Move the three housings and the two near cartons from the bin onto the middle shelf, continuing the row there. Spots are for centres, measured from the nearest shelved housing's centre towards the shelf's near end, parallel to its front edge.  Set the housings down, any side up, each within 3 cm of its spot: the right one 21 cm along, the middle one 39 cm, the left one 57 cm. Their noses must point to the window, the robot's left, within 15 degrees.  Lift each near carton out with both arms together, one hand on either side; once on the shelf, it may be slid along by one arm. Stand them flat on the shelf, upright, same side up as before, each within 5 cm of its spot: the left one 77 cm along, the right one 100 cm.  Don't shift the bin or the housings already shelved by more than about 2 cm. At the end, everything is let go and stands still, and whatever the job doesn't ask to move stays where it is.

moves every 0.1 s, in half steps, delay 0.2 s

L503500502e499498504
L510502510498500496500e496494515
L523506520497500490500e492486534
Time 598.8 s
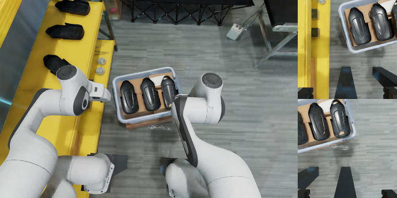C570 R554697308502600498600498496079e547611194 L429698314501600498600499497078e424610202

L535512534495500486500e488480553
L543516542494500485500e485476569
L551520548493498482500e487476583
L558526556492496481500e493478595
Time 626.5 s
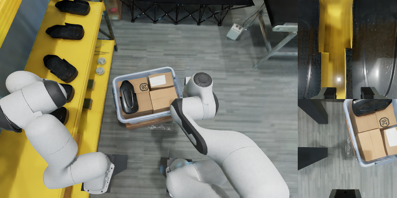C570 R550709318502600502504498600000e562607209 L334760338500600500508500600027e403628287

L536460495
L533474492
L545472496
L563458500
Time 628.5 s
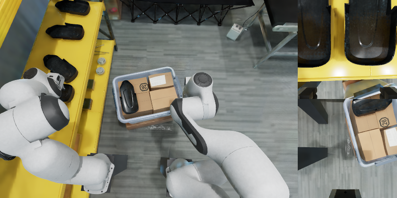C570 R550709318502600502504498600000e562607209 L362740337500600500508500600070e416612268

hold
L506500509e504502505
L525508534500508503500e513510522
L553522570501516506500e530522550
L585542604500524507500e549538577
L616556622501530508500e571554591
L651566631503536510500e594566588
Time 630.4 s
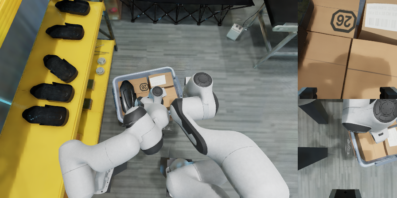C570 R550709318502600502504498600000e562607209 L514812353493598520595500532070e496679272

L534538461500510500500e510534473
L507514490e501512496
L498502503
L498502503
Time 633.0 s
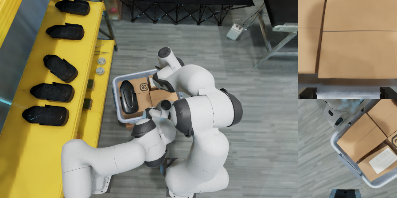C570 R533751382525596508411520540000e544630287 L523821343495598522597500523070e501689263

R445634546490456513500e517618573
R447628538492458514500e519620562
R451620528495464514500e520616547
R460608520496470515500e522608534
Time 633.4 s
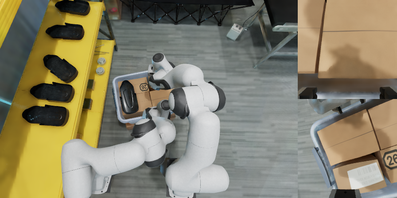C570 R521781391515599507401514505000e546654303 L523821343495598522597500523070e501689263

R468596513498474516500e520598523
R474582511499478514500e518588516
R480568507500482513500e516574509
R484552505500486510500e512560504
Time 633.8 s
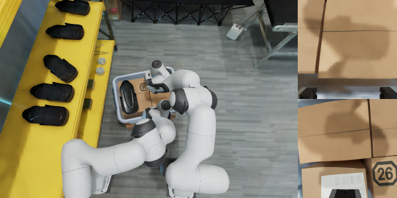C570 R513803392504600506401505485000e549675309 L523821343495598522597500523070e501689263

R491536506500490507500e509542502
R495516506502496504500e507524500
R498500506e506506499
R499494502
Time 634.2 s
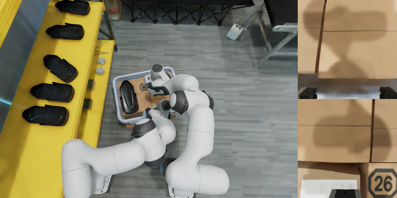C570 R511812392499600506403501477000e550685310 L523821343495598522597500523070e501689263

R500494503
R500494503
R500494503
R500494503
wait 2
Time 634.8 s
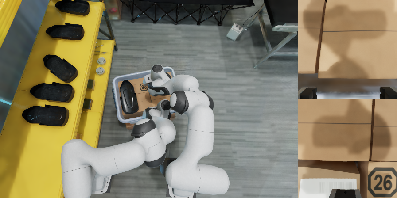C570 R511812393499600507403500478000e551686310 L523821343495598522597500523070e501689263

hold
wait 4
R500516497497500500500 L500512500
R499530494 L500526500
R499542494496500499500 L500536500
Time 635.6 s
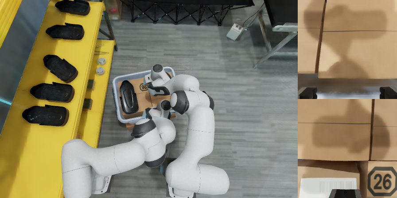C570 R511812393498600506403500478000e551687310 L523822343495598522597500523070e501690263

R498542499 L502534501498500499500
R496548502 L503532500
R498558503 L502534501
R500562503 L500534500
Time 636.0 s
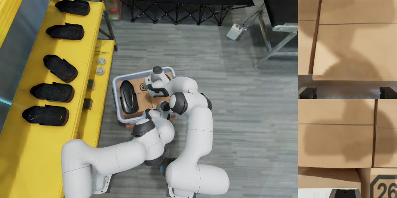C570 R511820391498600504403499478000e550694309 L523829343495598521597500523070e500696264

R501554506 L502530501
R500538507 L503524502
R499532504 L502524501
R499528504 L500516500504500501500e494514508
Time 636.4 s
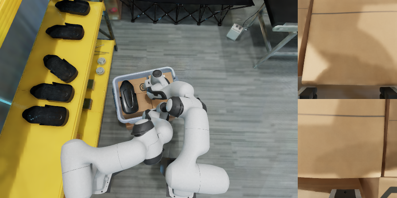C570 R511831391498600504403499478000e547704308 L523835343495598521597500523070e498701265

R499528504 L502506501508500503500e497506500
R499526504 L502498501506500502500
R499526502e476530489 L500498500504500501500
R506516502e482514494
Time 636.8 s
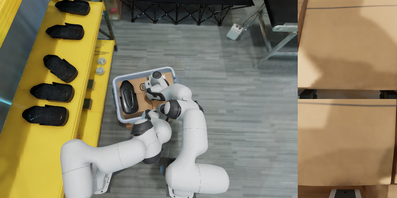C570 R511837391498600504403499478000e545711306 L523838343495597524597500523070e498704266

R510506503
R517500500494500498500 L498500499
R527502498488500496500
R513500500491500498500
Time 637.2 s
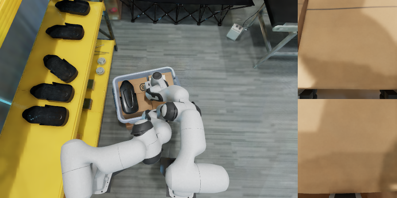C570 R513839391499600503403500478000e543713305 L523838343495597526597499523070e498704265

R502502494496500499500 L498498506
R499506484 L497498510
R505504484497500498500 L498500513
R506504482495500496500e492484504 L497500518
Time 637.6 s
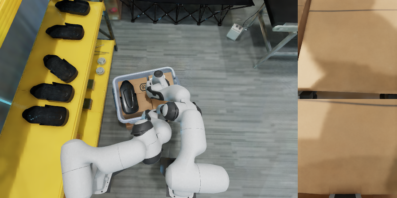C570 R515838391499600499403499478000e544713305 L523838343495597525597499523070e498704265

R506504479492500497500e489484504 L495498524e490498523
R502506477494498498500 L494498525e489498524
R502508477494498498500 L490496527
R502510477494500498500 L490496527
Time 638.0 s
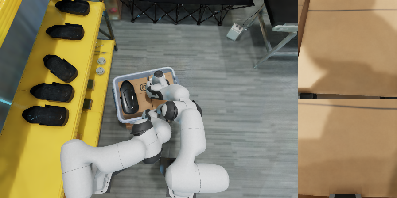C570 R515838390500600498403500477000e543711306 L523838343494597524597500523070e497704266

R502510477494500498500 L491496526
R502510477494500498500 L491496526
R502510477494500498500 L491496526
R503510480494500498500 L490496527
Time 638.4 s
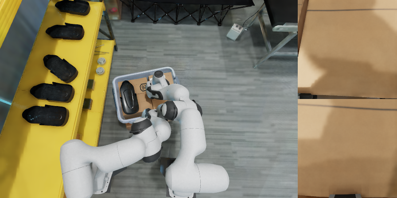C570 R515837389500600498403499477000e543710306 L523838343494597524597500523070e497703267

R503512480494500498500 L490496527
R501512478494500498500 L490496527
R501512478494500498500 L490496527
R501492478492500497500 L489478532506500502500
R501474478490500497500 L488458536506500502500
R504450478485500496500 L489432534509500502500
R506444475484500495500 L490418530507500500500
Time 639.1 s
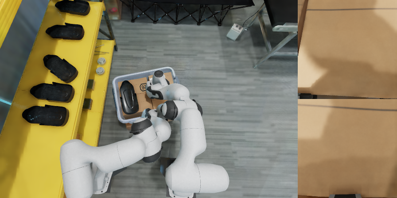C570 R515834390500600497403500477000e544706307 L523836344494597525597501523070e498700267

R506436472484502495500 L487406528510502500500
R503426472484502495500 L487400528512502501500
R505414474481502496500 L487390528512504501500
R506408472480504497500 L487384528510504503500
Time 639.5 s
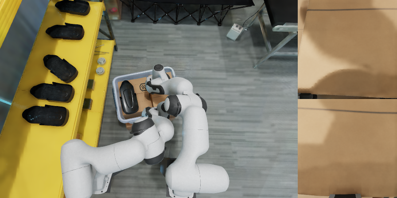C570 R515818391502600491402500478000e546691309 L523820344494596528597500522070e500686264

R506406475482506497500 L484382528512506501500
R506406475482506497500 L484384528512506501500
R506406475481508496500 L484386528512508501500
R507406478481510496500 L483384530513510502500
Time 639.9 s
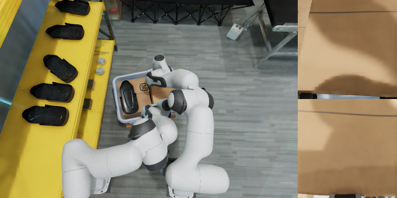C570 R516796391503598483402500482000e548675309 L522797344494594532598500519070e500668259

R508406479482510497500 L484382531513512502500
R508406479484512498500 L483384530512512501500
R510404480483516500500 L483386530512516501500
R510404483483516500500 L482384531513518500500
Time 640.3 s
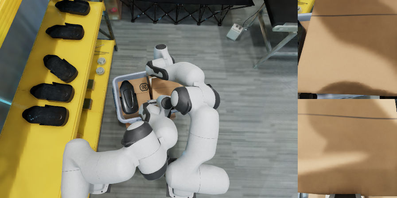C570 R518775392502597476400500490000e550663307 L520775345496592538599500511070e496652253

R512404484484520498500 L479384534516522499500
R512404487486524499500 L478384536516524499500
R515404486487528500500 L477388538516528499500
R518404486487530500500 L478388539514532498500
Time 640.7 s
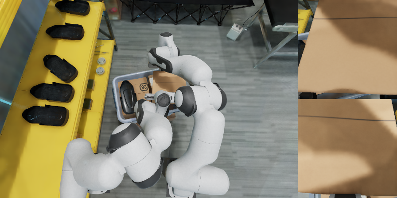C570 R522753393498595470400500506000e552653303 L517754347502590544600500495070e486636250

R514412485489532502500 L472394541514534495500
R504416485489534502500 L465398544514536495500
R484420478489532502500 L451406538511534496500
R466422472488530503500 L440410530508530496500
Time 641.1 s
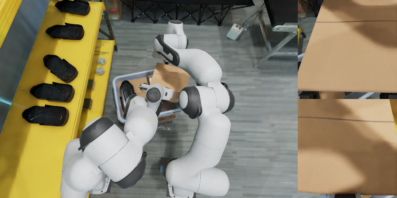C570 R527734395489594469405499530000e554645299 L510733352515586549595500470070e469621252

R442434464488526503500 L427422520507526498500
R428446459486520505500 L422428514505522496500
R435470463488512503500 L440452510504514498500
R449484472489506502500 L465466514504506498500
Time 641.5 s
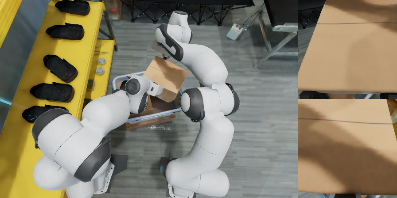C570 R519719392480592467413499549000e554640296 L495719353525585546588500452070e447610255

R465492476492502501500 L488480513501502498500
R468490476492502501500 L490482513
R467490478493502502500 L488476516504502498500
R470492477492500501500 L492476514
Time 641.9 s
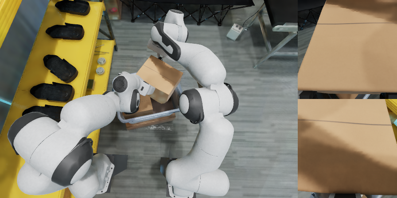C570 R513717390478591466415499552000e552638295 L487717352527585544586499449070e438607252

R474494478492500501500 L496480515504502498500
R473494480493502500500 L496480515
R472492481494502501500 L494480518503502500500
R473494480494500501500 L495480516
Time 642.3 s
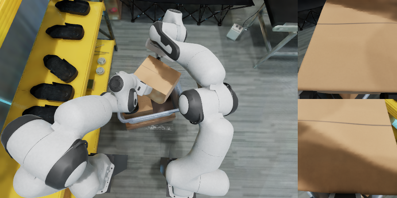C570 R511715389477591465415499553000e552638294 L484715351528585544585500448070e435607251

R477496480493500502500 L502482517
R482500481494500501500 L508482516
R483498482 L510484517
R483498482 L510486517
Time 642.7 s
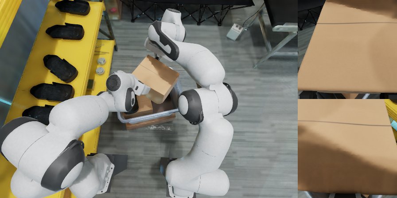C570 R509715388477591465416499554000e551637294 L482715351528586544585500447070e434606250

R483498482494498501500 L510486517
R485500484494498501500 L510486517
R485500484494498501500 L510484517
R485500484494498501500 L510484517
R458494476492500501500 L482478511501502498500
R430486467489504504500 L452472507500504500500
R415482463489504504500 L435466503
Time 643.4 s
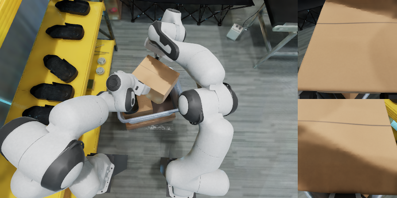C570 R508714388476590465416499554000e551637294 L481715351527586543585500447070e431606248

R418486463489502504500 L440466503500504500500
R422490464488500503500 L446474502
R419490464488500503500 L444476501499502502500
R415492463489500504500 L443474500
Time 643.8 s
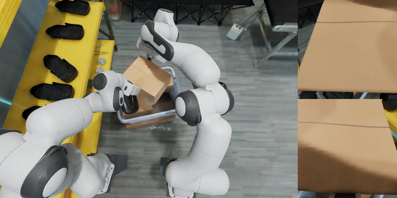C570 R494712384473588462418499557000e547637294 L466712348528588540583499444070e422605242

R415492463489500504500 L443476500500500503500
R415494463489500504500 L444476501500500503500
R414496465489498504500 L443478500499500502500
R413496462489498504500 L444478498499500502500
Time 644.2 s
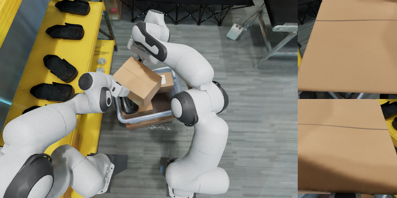C570 R480710380470586459418499557000e543638294 L452710344526589537583499444070e415605234

R413496462488498503500 L444480498499498502500
R413496462488498503500 L445480496500498503500
R414496461489496504500 L445478496500498503500
R414496458489496504500 L446480495
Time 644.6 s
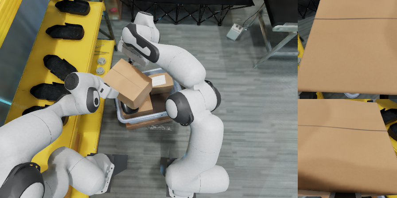C570 R466710376468584455418499557000e538641296 L438710340524591534583499444070e411606226

R414494458489496504500 L445480494500498503500
R412494457489496504500 L445480494500498503500
R415494456489496504500 L446478492500498503500
R416492455492496504500 L447478490502498501500
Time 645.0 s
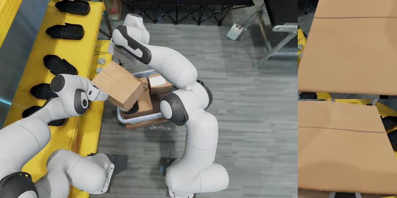C570 R452710372466581452417499556000e533645297 L424709336522592531583499445070e409607218

R415492453492496507500 L448480489502496501500
R416494452494496505500 L450482487500496503500
R414494451492496507500 L450480487
R416494449492494507500 L451480486502496501500
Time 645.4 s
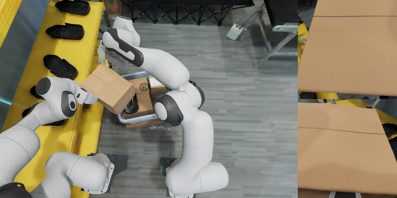C570 R439709366464579450416496555000e528648297 L411708330520593530584499446070e409609210

R416492449494494508500 L452480484502496501500
R418492446495494506500 L453480482502496501500
R418490443496494509500 L454480481502496501500
R419490441496494509500 L456480479502496501500
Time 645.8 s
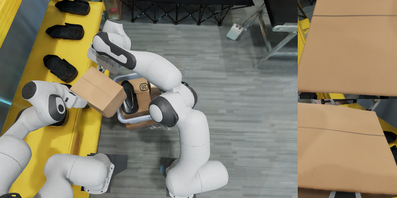C570 R425708360462577449415493552000e522650297 L399707323518594528586499448070e411611203

R422492441497492510500 L457480478502494501500
R420492440497492510500 L458482476503494500500
R421492438497492510500 L458482476504494501500
R425492436499492512500 L459482474504494501500
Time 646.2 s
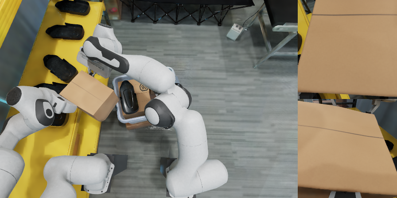C570 R412707353458575448414486549000e518651295 L387705315516595527587499452070e414614196

R427490435499492514500 L463482472503494500500
R429490431499492514500 L464482471504494498500
R431490428502490514500 L466480469506494499500
R431488425502490514500 L465482466506494499500
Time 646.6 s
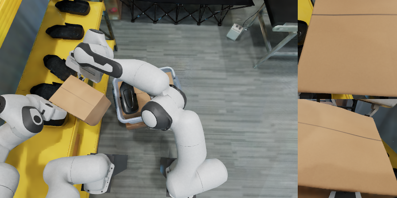C570 R400705345454572448414477545000e514651293 L377703306515595528590499456070e418618189

R434486425502490514500 L468482466506494499500
R437488425502490514500 L472482464506492499500
R439488422502490514500 L475482464506492499500
R440488420502488514500 L474482461506492499500
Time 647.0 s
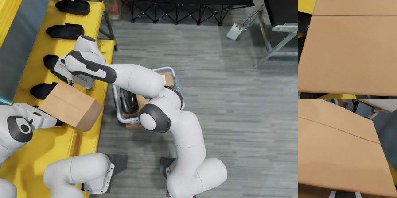C570 R389703335449569449414466539000e511650291 L368701295514594530592499460070e424622183

R441486418502488514500 L476484459507492498500
R443488417502490514500 L477484460507492498500
R445490416502490514500 L477486460507492498500
R447492415502490514500 L477488460506492499500
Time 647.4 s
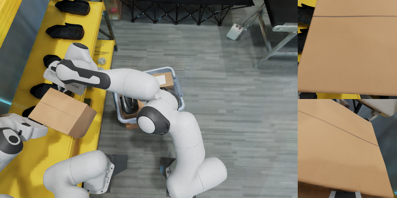C570 R378701324445566449416455532000e509649289 L361699282513594533594499466070e432627178

R447490415500488513500 L477488460508492499500
R447492415500488513500 L478490463508492499500
R447496415500488513500 L476492462508492499500
R447498415499490514500 L476494462506492499500
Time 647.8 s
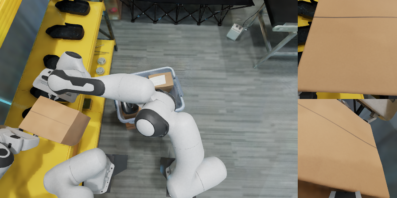C570 R369700312442563448419446525000e506649287 L355698270511593536596499472070e439630175

R448498413499488514500 L478494463507492498500
R449500412499488514500 L478498463508494499500
R449504412499488514500 L476500465508494499500
R451504413499490514500 L476502465507492498500
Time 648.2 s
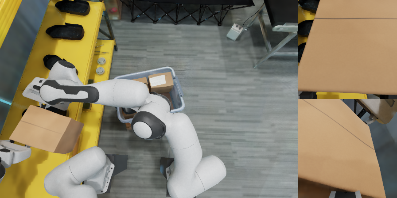C570 R360700301439558446424438519000e502652285 L348698257509592539597500477070e444633175

R452508411499488514500 L476504465507494498500
R453508410498488516500 L476510465507494498500e497510490
R455510411498488516500 L475512466508494499500e494508491
R456516412498488516500 L478514469508494499500
